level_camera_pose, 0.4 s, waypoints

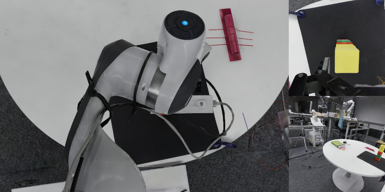R 64 846 154, 0 98 -19, -100 0 -1, 86. Camera 1153, -1 98 18, 100 1 0
R516711289500598481400500499086

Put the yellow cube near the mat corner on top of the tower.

R514707284500598479400500499086
